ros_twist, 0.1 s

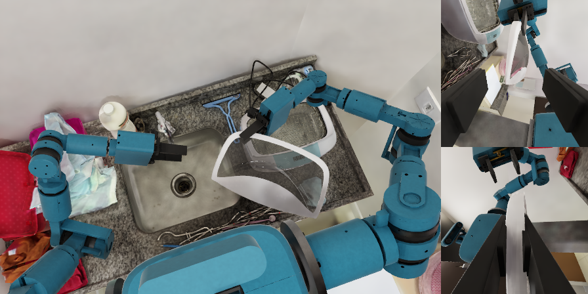R 337 -190 333, -40 91 14, -15 8 -99, 10. L 336 -10 371, -31 -90 -30, -10 -28 95, 55. Camera 58 -28 1241, 29 -9 -95, -31 -95 0

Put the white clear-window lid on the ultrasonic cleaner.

right_twist: {linear: {x: 0.005, y: 0.065, z: -0.001}, angular: {x: 0.05, y: 0.00, z: 0.29}}
right_gripper: {position: 0.000}
left_twist: {linear: {x: -0.032, y: -0.095, z: 0.045}, angular: {x: -0.32, y: 0.07, z: -0.06}}
left_gripper: {position: 0.050}
